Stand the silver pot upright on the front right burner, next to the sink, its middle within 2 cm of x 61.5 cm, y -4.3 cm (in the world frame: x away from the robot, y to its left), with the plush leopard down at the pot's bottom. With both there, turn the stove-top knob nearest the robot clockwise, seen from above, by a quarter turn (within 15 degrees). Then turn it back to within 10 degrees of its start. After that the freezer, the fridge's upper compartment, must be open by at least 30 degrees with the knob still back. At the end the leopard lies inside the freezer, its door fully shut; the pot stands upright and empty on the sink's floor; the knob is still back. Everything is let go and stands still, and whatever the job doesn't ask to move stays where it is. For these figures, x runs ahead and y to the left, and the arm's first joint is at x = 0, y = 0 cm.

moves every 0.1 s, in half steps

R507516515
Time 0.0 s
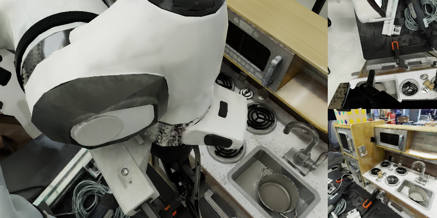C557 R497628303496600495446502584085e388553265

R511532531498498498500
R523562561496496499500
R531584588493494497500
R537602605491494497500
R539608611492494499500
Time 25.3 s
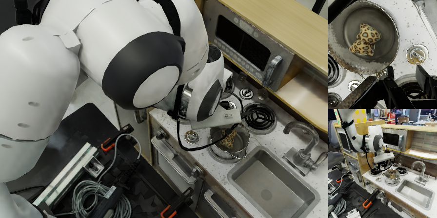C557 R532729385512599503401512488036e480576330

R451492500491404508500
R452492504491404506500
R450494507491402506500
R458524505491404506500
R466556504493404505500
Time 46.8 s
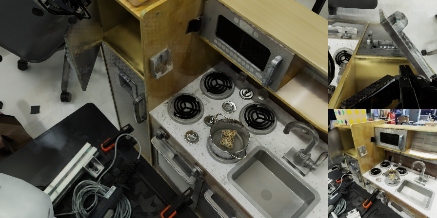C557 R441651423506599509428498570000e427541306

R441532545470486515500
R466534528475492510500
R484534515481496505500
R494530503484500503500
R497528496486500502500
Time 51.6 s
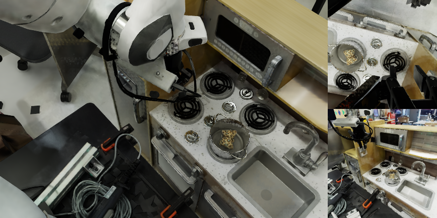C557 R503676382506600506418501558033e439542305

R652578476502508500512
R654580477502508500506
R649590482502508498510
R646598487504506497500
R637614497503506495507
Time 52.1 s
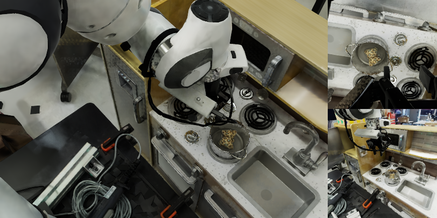C557 R526689375507600506423501564046e452549316

R631626504505506495500
R620640514505504493505
R614650523507504493500
R598654526505502495500
R584656526504502499500
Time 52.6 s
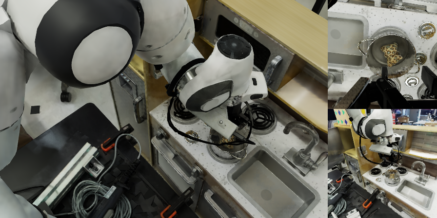C557 R543711374510599506426503567052e468563327

R563634524
R547612524502498502500
R534574522
R526544520
R523524516
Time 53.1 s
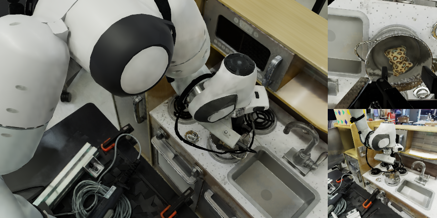C557 R548725376509599505426503568052e477576333

R520514513
R518514509
R513516506
R513516504
R511514502
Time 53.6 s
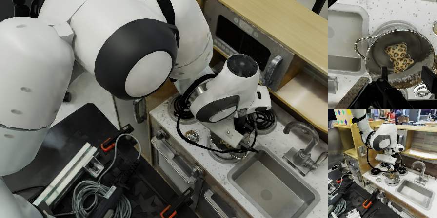C557 R549726377509599507426502567052e478577333

R507510503
R503504504
hold
R496496503
R498496500
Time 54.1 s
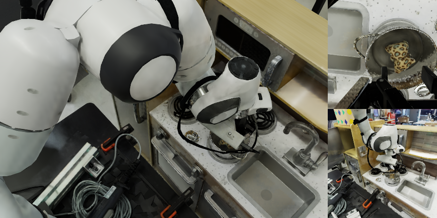C557 R550728377509599508426502567052e479579333

R498496498
R497496496
R497496496
R497496496
R497496496
R497496496
R497496496
R497496496
R497496496
R497496496
R497496496
R497496496
R497498496
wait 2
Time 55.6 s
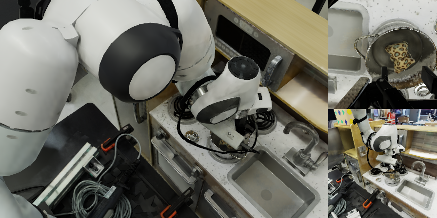C557 R550727377509599508426502567052e479578333

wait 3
R501510506500494502500
R502520512500486502500
R505542515501482504500
R508566521501480506500
R510590523501484506500
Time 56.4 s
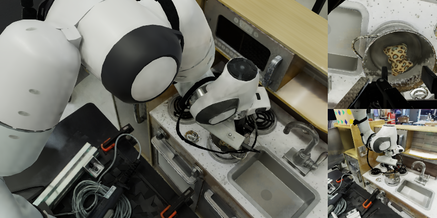C557 R549730378508599508421502562052e480580333

R516606522501490506500
R520604519501494506495
R521594519501496504495
R523572518503496504492
R521552519
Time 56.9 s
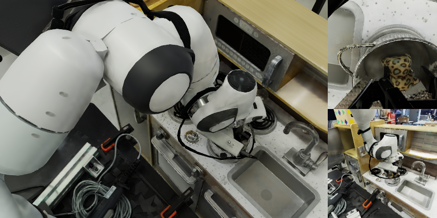C557 R549743378505600506420500560044e484590336

R519536517
R517524515
R515520514502496502486
R512520512502496502486
R510520510502498502488
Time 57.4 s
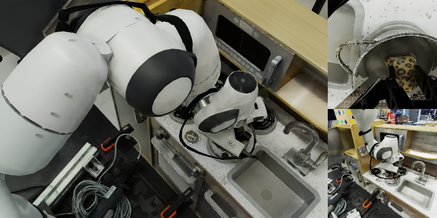C557 R550744379506600507420501559030e485592336

R508520509
R507520507
R505518505
R503514504
R498510502
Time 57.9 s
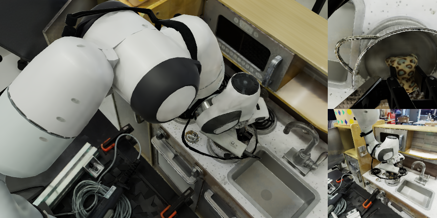C557 R552746380505600508419500559029e487594335

R496510501
R494510499
R494508499
R493486497
R493462495500500500500
R488416492502500498500
R483372487503500495500
